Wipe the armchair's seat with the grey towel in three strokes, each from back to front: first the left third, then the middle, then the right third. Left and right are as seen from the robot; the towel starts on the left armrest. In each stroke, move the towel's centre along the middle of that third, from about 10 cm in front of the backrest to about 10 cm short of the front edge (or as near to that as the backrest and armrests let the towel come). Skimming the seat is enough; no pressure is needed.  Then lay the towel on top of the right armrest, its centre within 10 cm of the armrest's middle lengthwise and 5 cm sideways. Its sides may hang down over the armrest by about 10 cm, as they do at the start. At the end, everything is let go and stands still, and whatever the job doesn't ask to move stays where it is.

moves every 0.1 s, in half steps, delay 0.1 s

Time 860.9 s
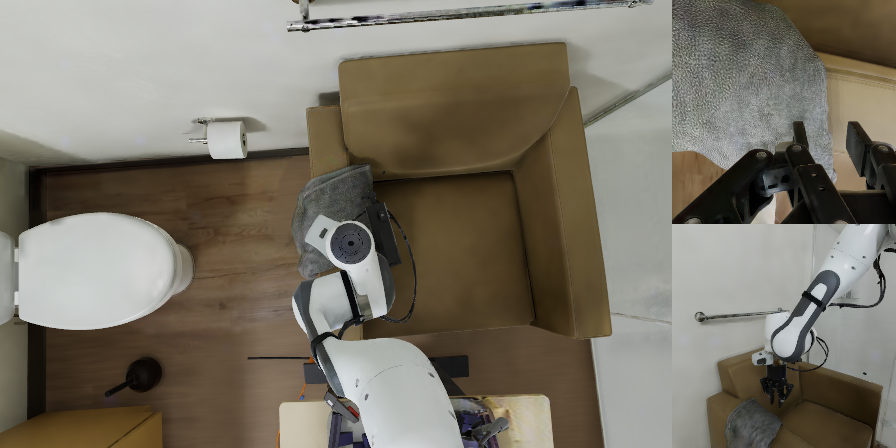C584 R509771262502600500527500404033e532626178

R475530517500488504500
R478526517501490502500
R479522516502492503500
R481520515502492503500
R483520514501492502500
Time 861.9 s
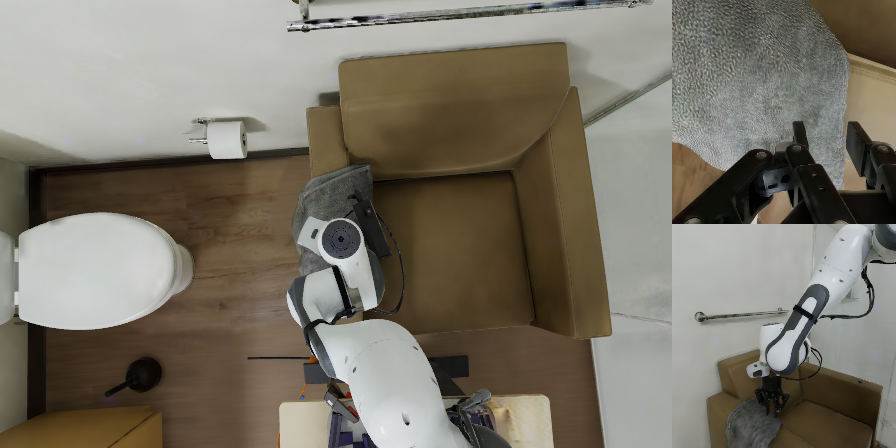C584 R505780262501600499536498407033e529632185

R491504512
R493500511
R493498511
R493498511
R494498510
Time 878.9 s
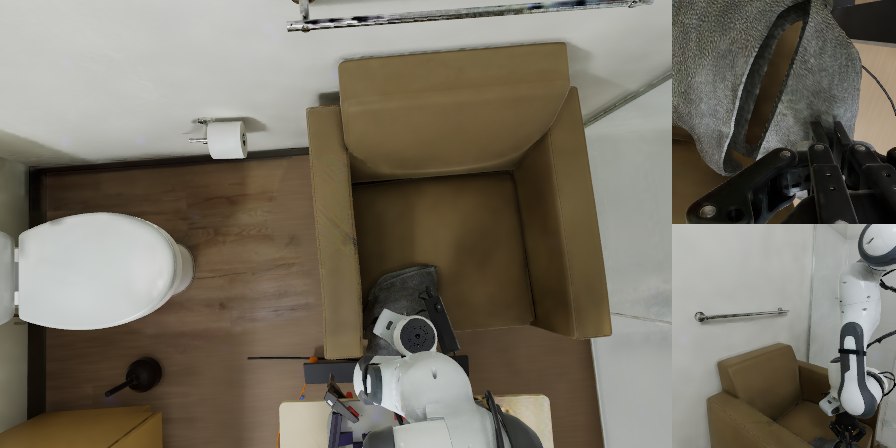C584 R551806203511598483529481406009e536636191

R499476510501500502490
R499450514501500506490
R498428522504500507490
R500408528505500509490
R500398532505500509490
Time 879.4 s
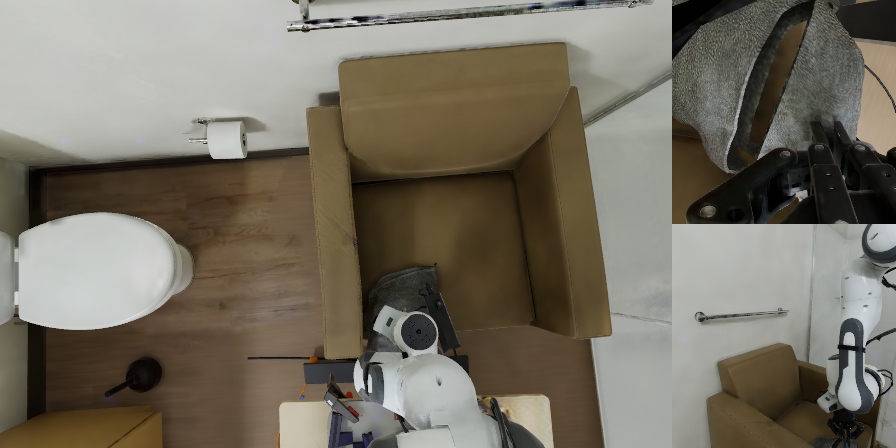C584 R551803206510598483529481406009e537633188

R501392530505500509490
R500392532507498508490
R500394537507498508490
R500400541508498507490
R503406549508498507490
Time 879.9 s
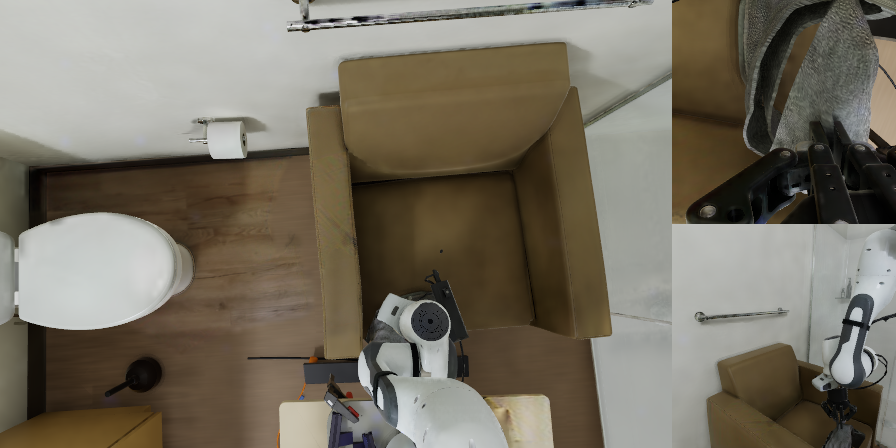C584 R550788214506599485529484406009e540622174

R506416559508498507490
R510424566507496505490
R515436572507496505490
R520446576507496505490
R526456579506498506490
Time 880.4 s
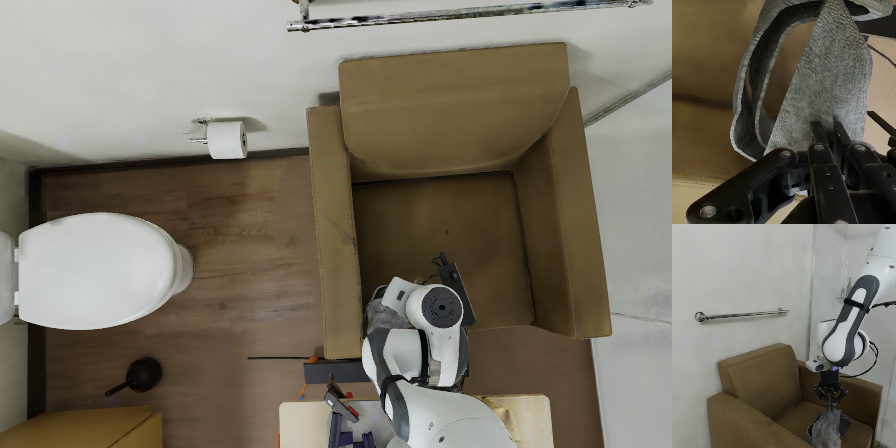C584 R550775226504599490529489405009e543618164

R531464579506498506490
R536474583506498506490
R538486587505500509490
R540496590505500509490
R543504593505500509490
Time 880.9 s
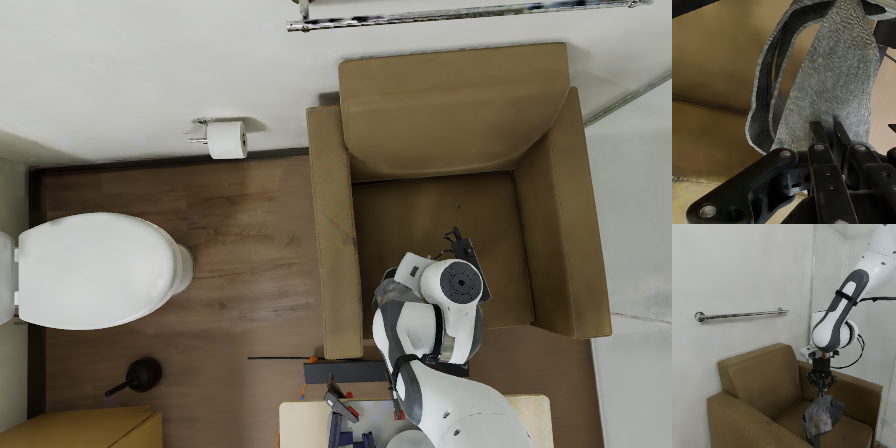C584 R556769241502600494530494405009e544619166

R544508594505498509490
R544508594505498509490
R543508595505498509490
R541508596506500510490
R537508598506500510490
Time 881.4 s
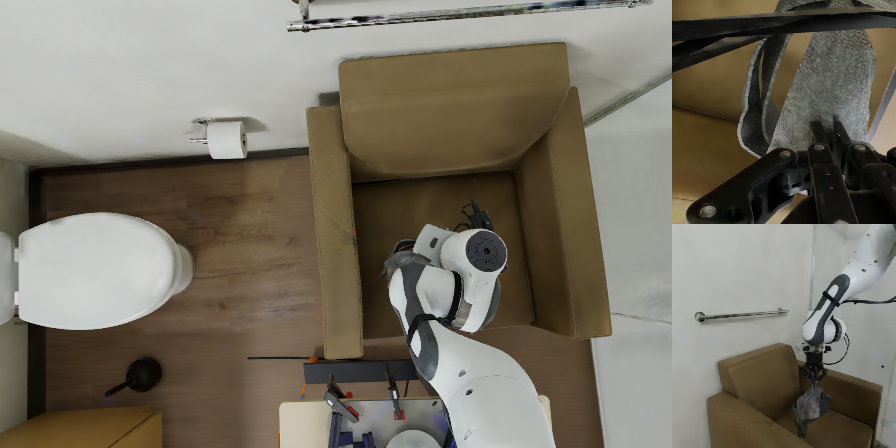C584 R564769257499600497530498405009e546623175

R538508600504500511490
R537506601504498511490
R537506601507498512490
R536506604507498512490
R535508602507498512490
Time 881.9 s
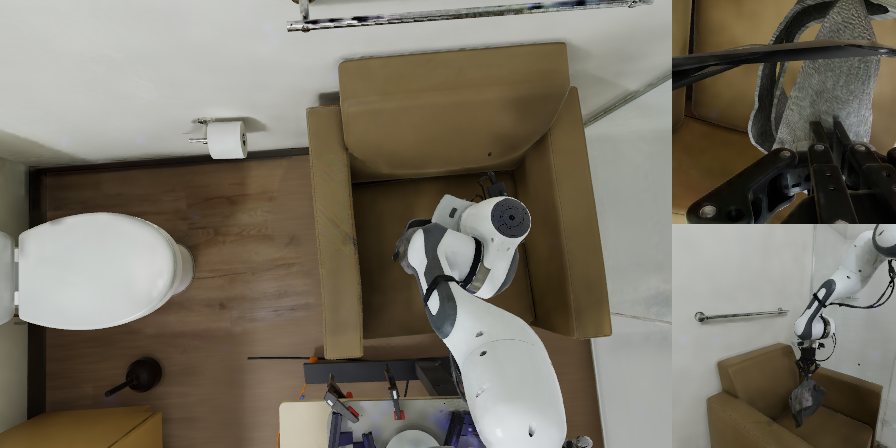C584 R572769273496600500529501404009e550629185

R536508604507498512490
R536508604507500512490
R536508604507500512490
R536508604508500514490
R533514599510498513490
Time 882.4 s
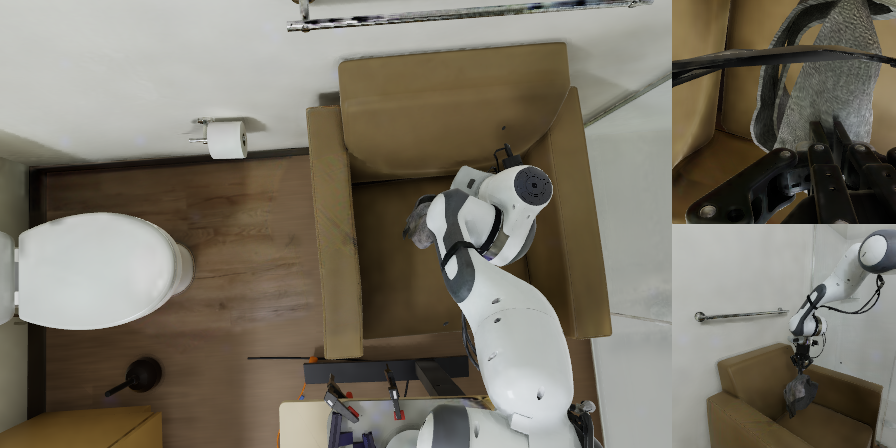C584 R580769289494600503529504404009e554637194

R531520595510498513490
R525532585507498512490
R520540576507498512490
R514552566507498512490
R511560556506498510490
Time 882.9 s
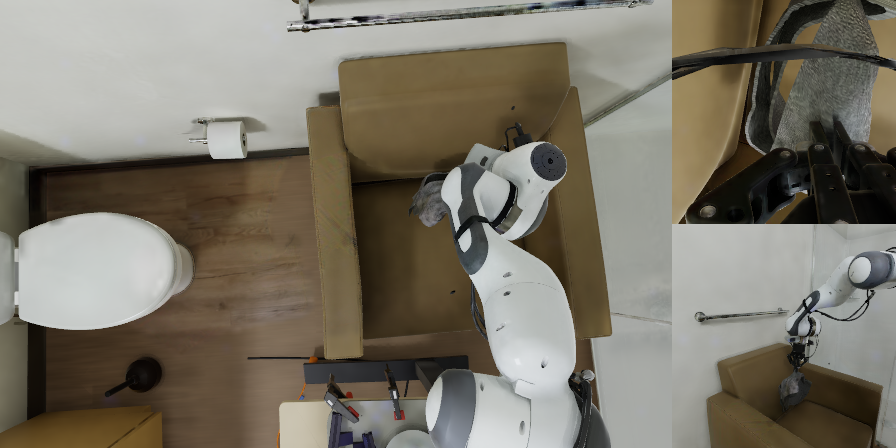C584 R586773302491599505529508405009e559647201

R506566535505498509490
R503568521503498510490
R501568502502500508490
R500566488502500508490
R501558474501500506490
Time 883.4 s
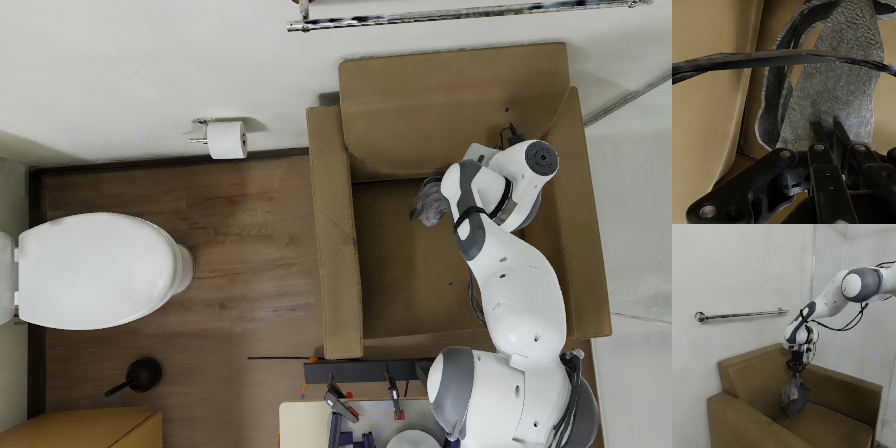C584 R588785304490599503529506405009e561656206

R501554461500498504490
R500544443499498503490
R498536428498498501490
R497528414497498499490
R496520403498498497490
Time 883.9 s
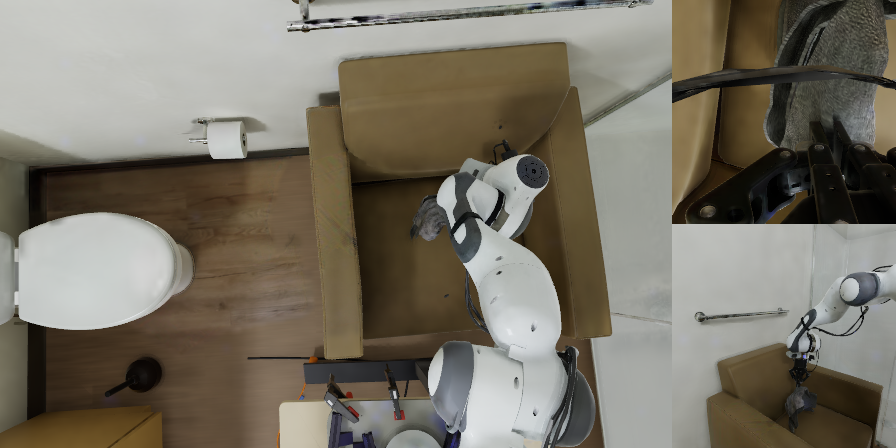C584 R588796295490600499530502404009e562659207

R495512395497498495490
R493512387496498493490
R492514380495498491490
R492516380496498489490
R494512384497498486490
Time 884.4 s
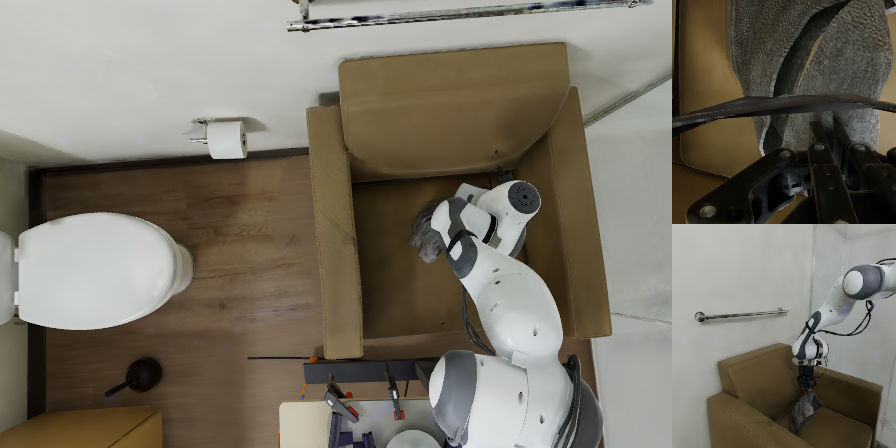C584 R588801279493600495530497405009e561654205

R495506386497498486490
R494498388498500488490
R493492387498500488490
R495488386498502488490
R495486386498502488490
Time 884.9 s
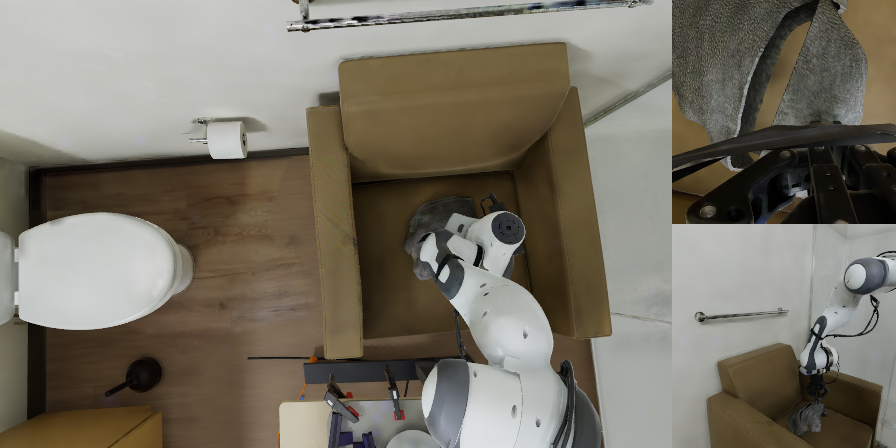C584 R588806261501600491531491405009e558649203

R498482386499500489490
R500480387500500491490
R500476387500500491490
R502474386500502491490
R500474387501502493490
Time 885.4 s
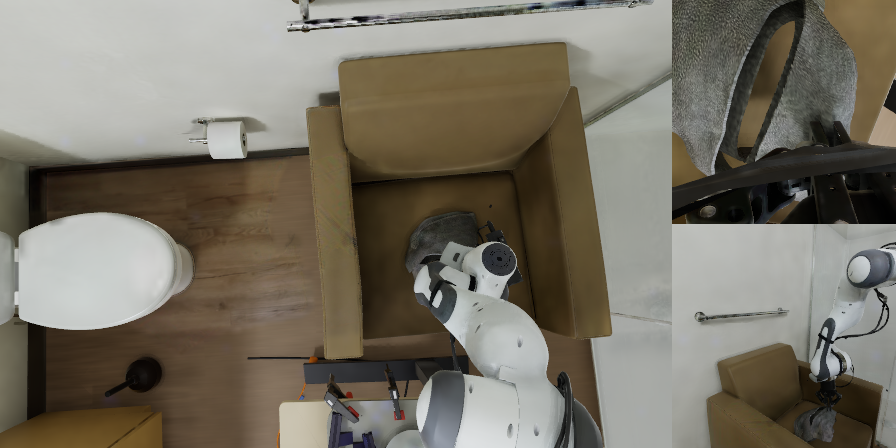C584 R589807242506599487530486406009e555645200

R499474388500502496490
R498476391500500496490
R499476393498500497490
R497476421
R496476431
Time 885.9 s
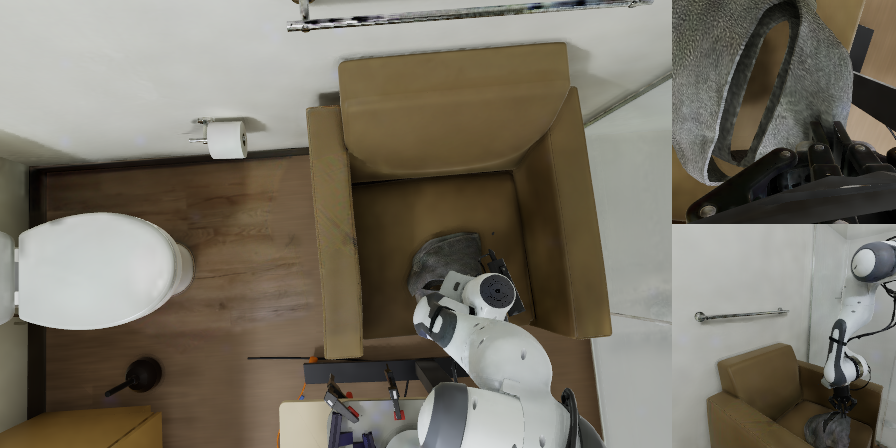C584 R590806224509598484529482406009e555641197

R496476440
R497478442
R498480455
R498480460502500499490
R501480465
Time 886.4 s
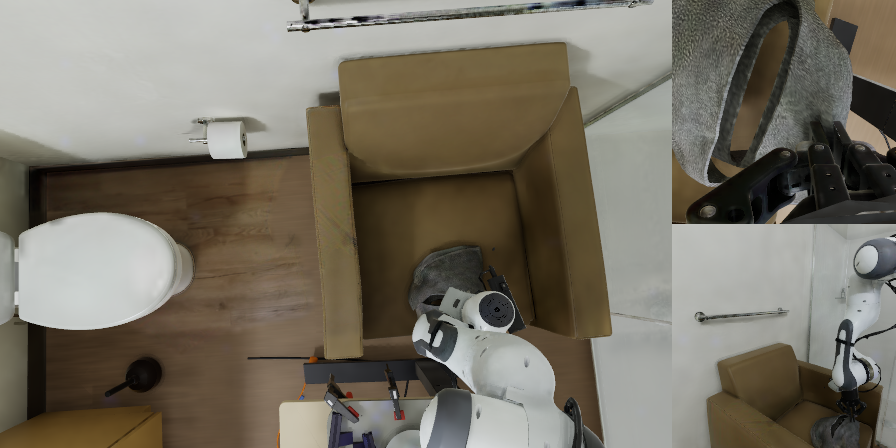C584 R590806214510598482529480406009e555639195

R500480468
R499480470
R498480471
R498480471
R499480470
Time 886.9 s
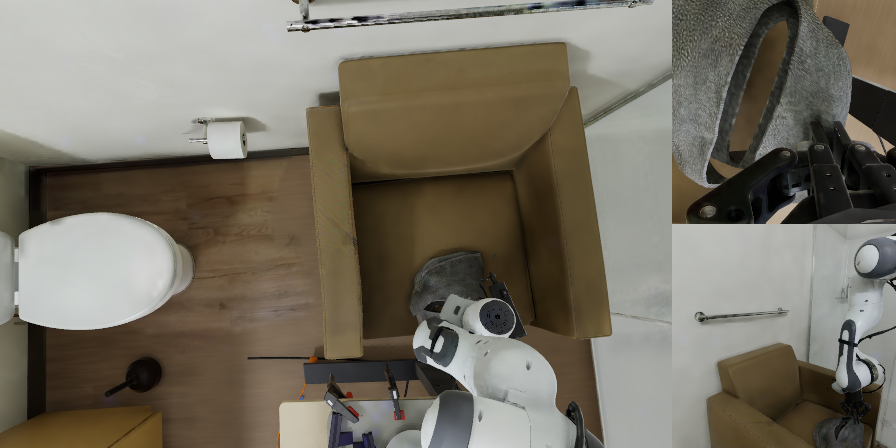C584 R590806210510598481528479406009e555638194

R500482475
R499482482
R500482488
R500482491
R501482493
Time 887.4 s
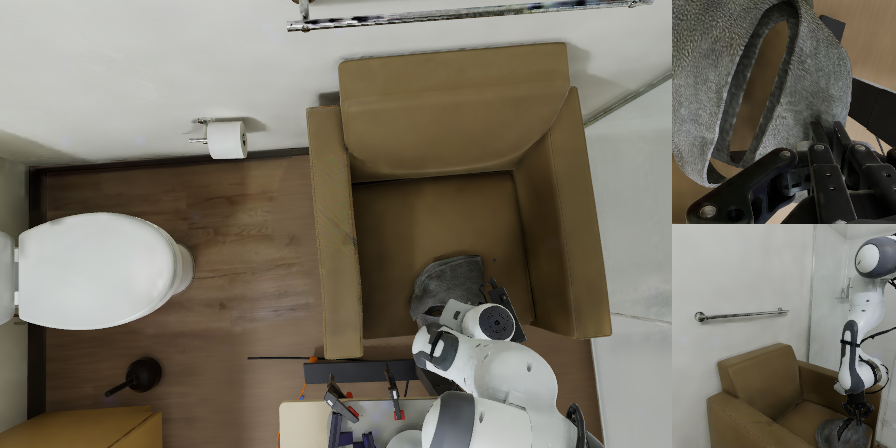C584 R590806207511598481528479406009e555638194

R501482493
R501482493
R500486496
R499492498
hold
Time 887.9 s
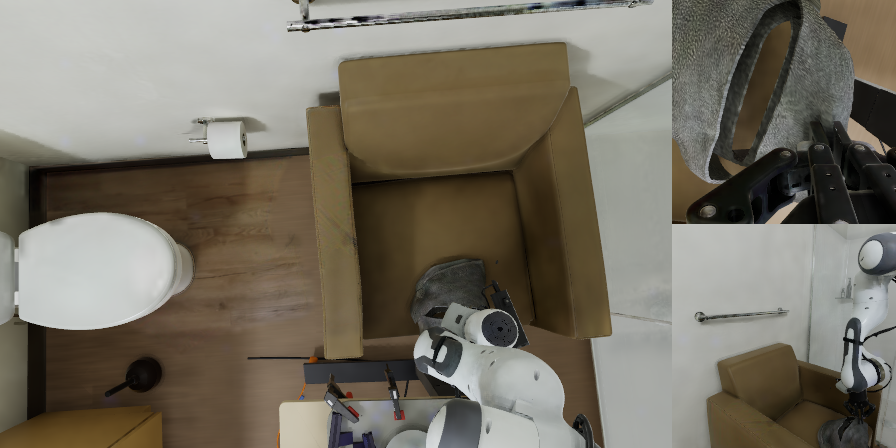C584 R591803206511598483528481406009e556636192

R497502502
R497504502
R497506502
R497506502
R498506501
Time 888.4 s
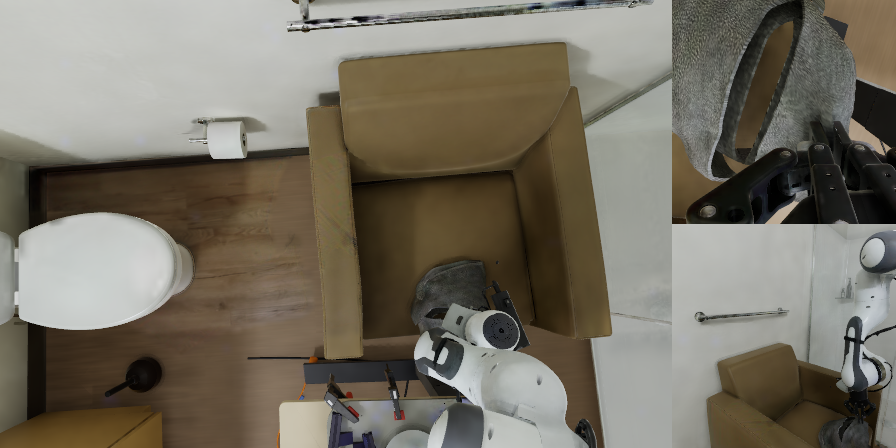C584 R591803206510598484529481406009e556635191

R500506500
R501506502
R501504502
R503504501
R503504501
R503504501
R501504502
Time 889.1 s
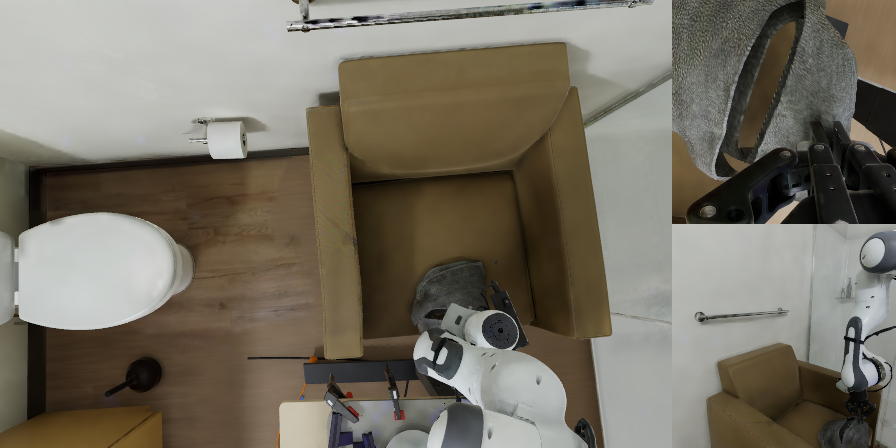C584 R590803206510598484529481406009e556635191

R502504503
R502502503
R502502503
R502500503
hold
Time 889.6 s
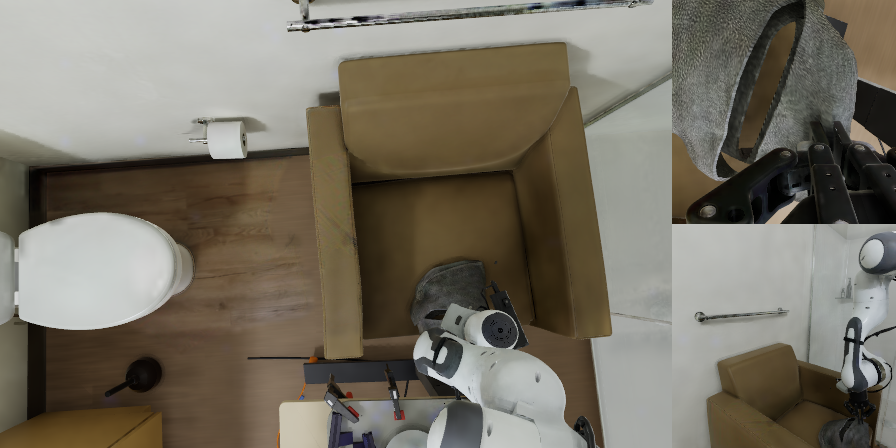C584 R590803206510598483529481406009e556636191

R500476512501500502490
R498452517502500503490
R496430525502500508490
R495412528502500508490
R495400532503500510490
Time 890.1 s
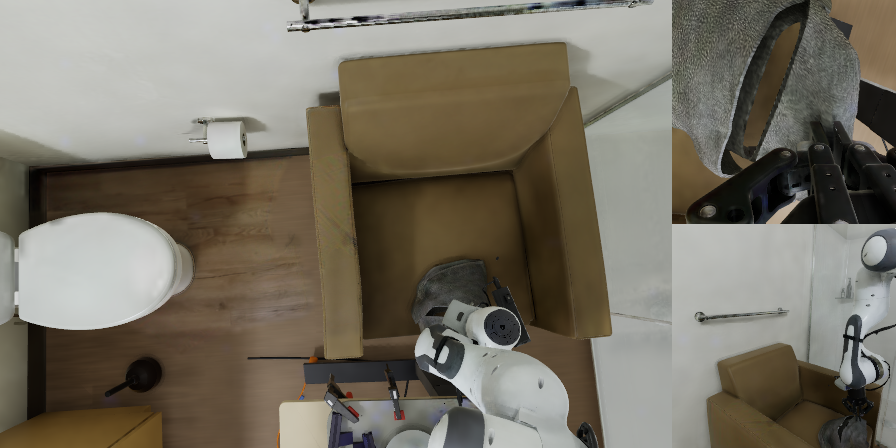C584 R591800210510598485529483406009e556633189

R495396532503500510490
R493398536503500510490
R490400540502500508490
R493408545502498508490
R494414550503500505491
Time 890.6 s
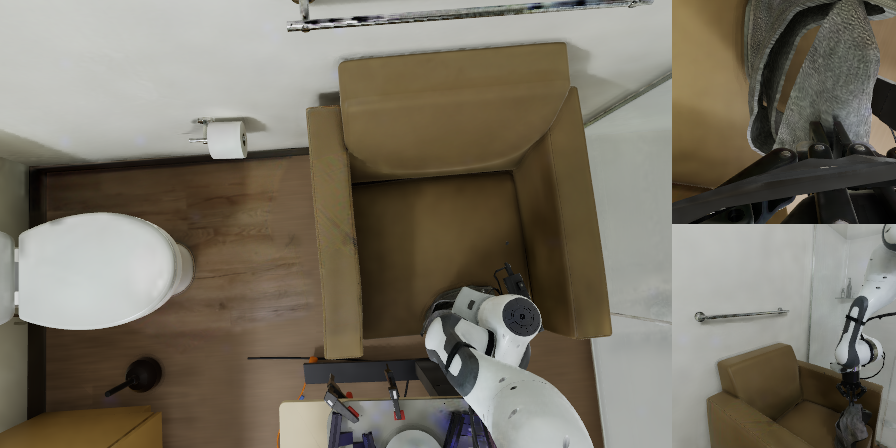C584 R590786220506599488530487405009e554624177

R498424557503500505490
R500432560
R504442564501500506491
R507450569501500506490
R510462575502500508491
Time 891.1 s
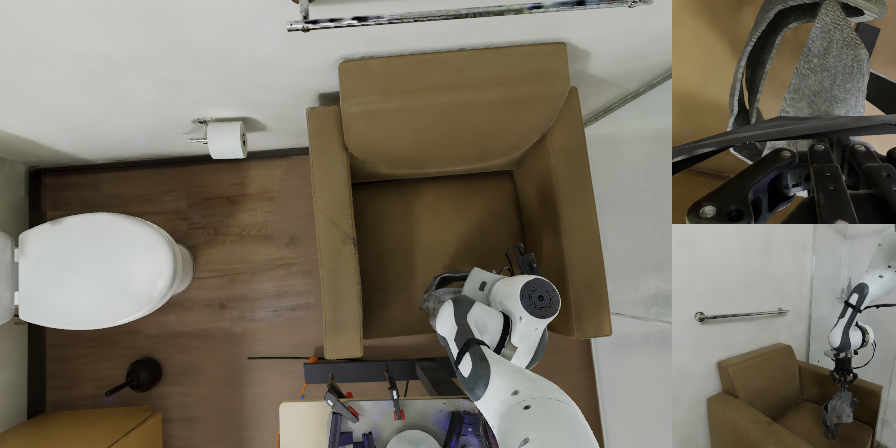C584 R592774232504600492530491405009e554621171

R514470577502502508490
R522484579503500510491
R530494582501500511491
R534502584501500511491
R538506587501500511491
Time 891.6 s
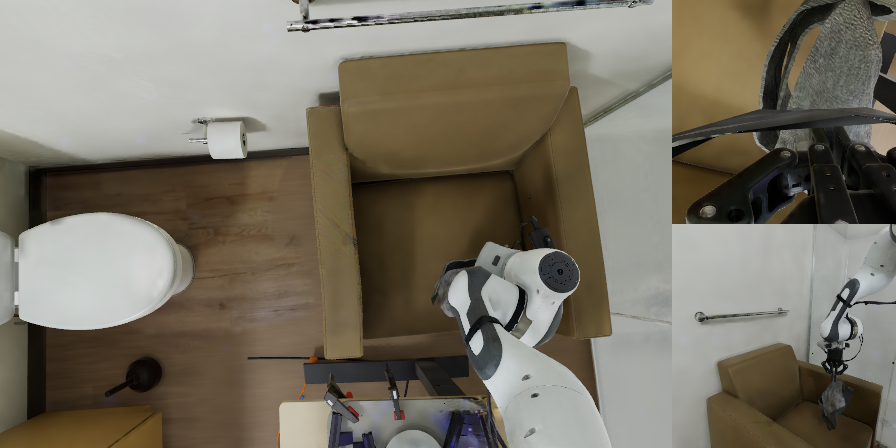C584 R596769247502600496530496405009e555623174

R537508589501498511491
R535508590502498512491
R534506593502498512491
R534506593502500512490
R535504595502500512491
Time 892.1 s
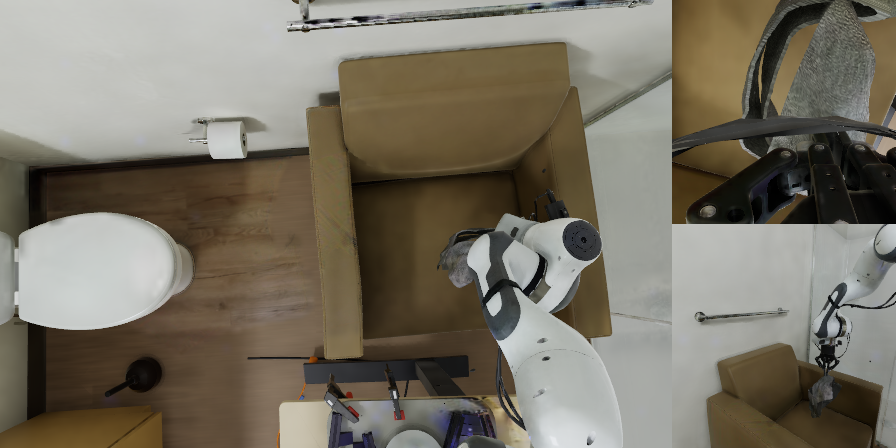C584 R604769263499600499530499405009e559630184

R535504595502498512491
R535504598502498512491
R535504598502498512491
R535504598505498513491
R536504599505498513491
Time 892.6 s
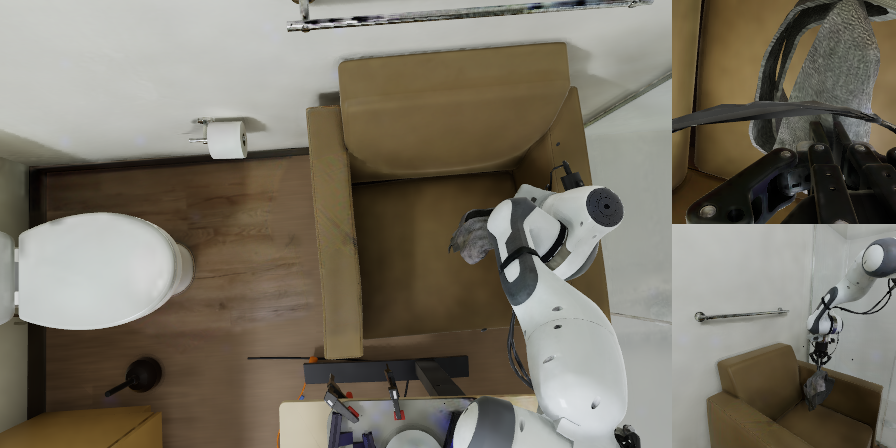C584 R612769279496600502529503404009e565639192

R536504599505498513491
R536504599505498513491
R533506599505498513491
R532510597505498513491
R527520588504498511491
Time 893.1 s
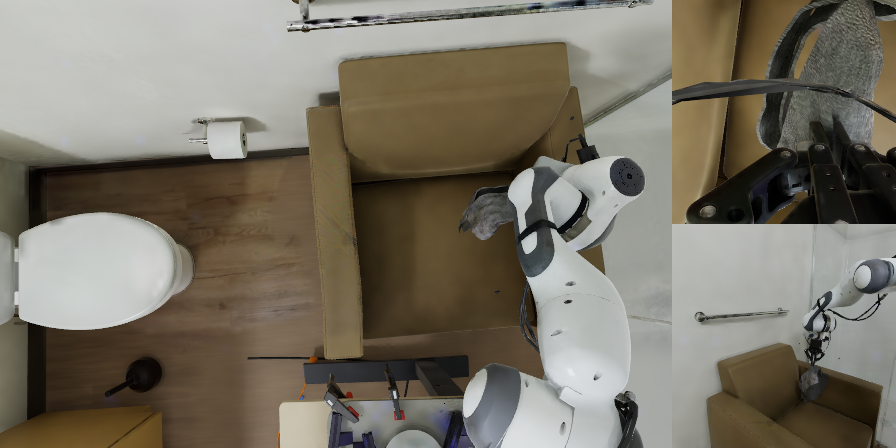C584 R620769295493600505529507404009e571650199

R524526583504498511491
R518538573504498511491
R513546564504498511491
R509556548501498511491
R505562534500498509491
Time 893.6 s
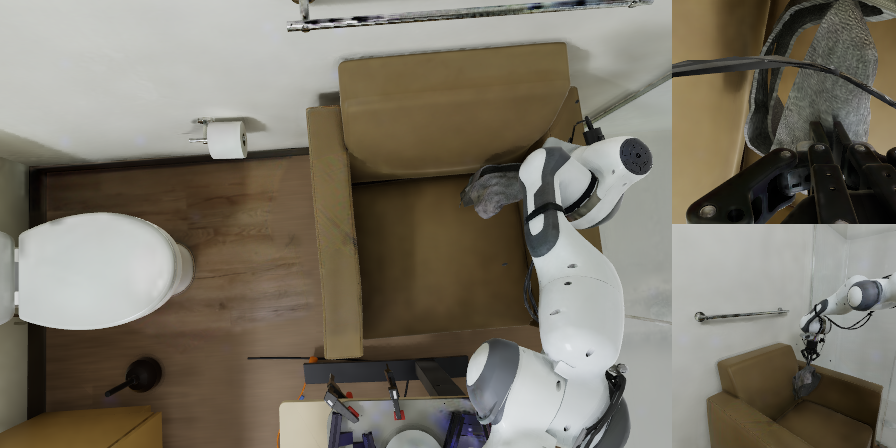C584 R625775307490599508529510405009e577664205

R499564514499498507491
R496566498497498506491
R493560479496498505491
R494554469495498503491
R496546452496496500491
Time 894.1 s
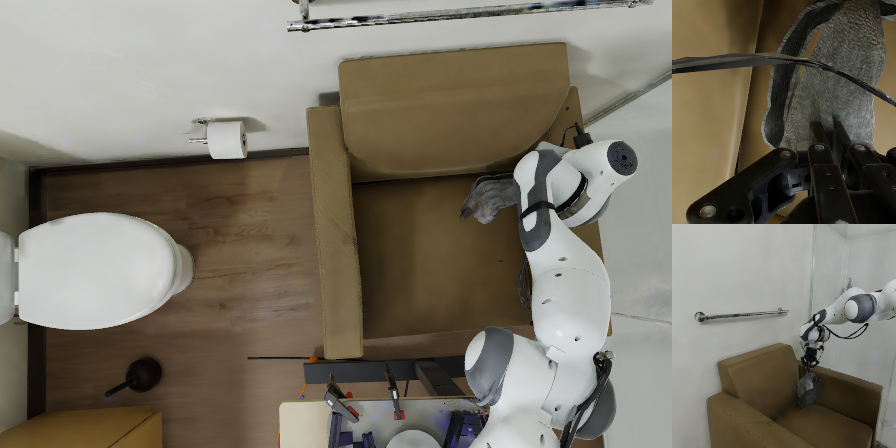C584 R626789306489599505528508404009e580674207

R496540436493496499491
R497532417492496498491
R495524402489496497491
R492512389488494495491
R489504382487494494491
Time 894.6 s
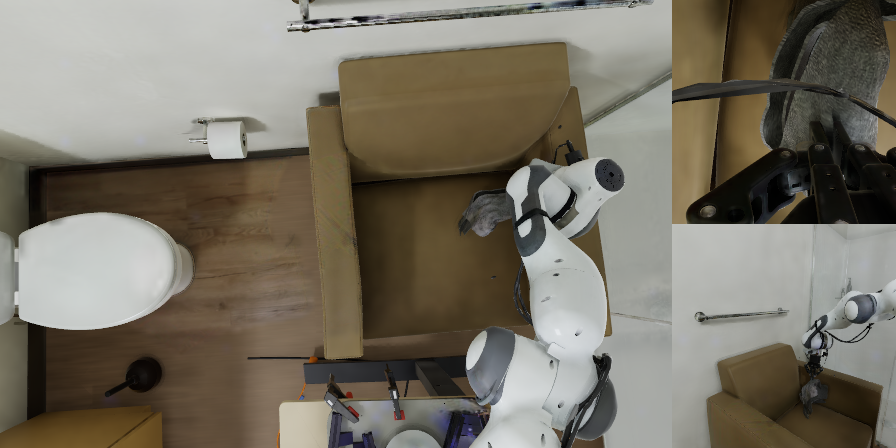C584 R628798297490600502528504404009e580674207

R480502376487496494491
R474506372487496494491
R469508368489496493491
R466510367488496491491
R464508367488496491491
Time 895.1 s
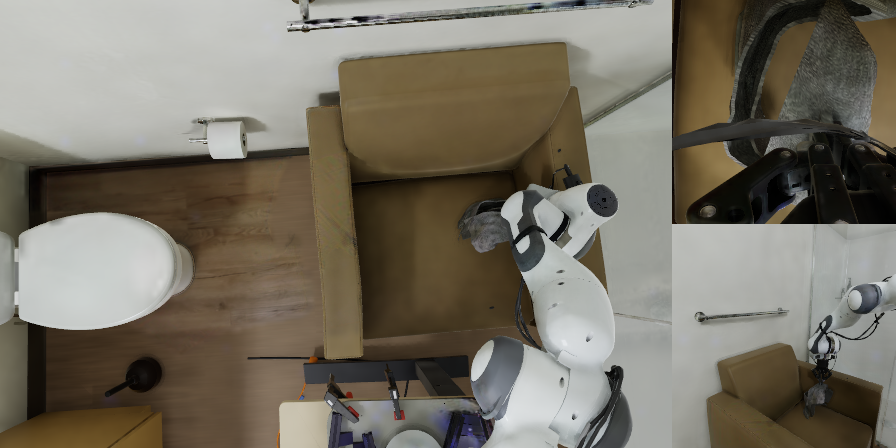C584 R630802280496600498529499404009e579665204

R465506368488498491491e474428474
R468502371490498490490e475432473
R477494375491498489491
R485484375491500489491
R487478376492500491491
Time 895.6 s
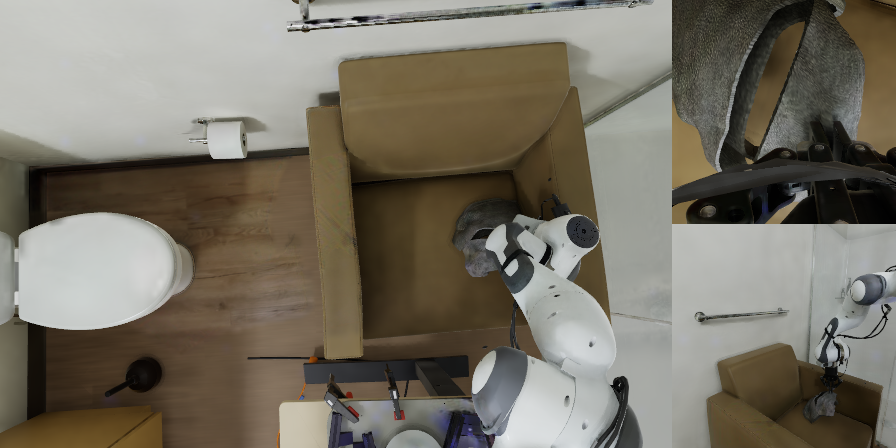C584 R627806261502600493530492405009e577657202

R488474378492500491491
R488472378492500491491
R491470379493500492491
R491470379492500493491
R492470380493500495491
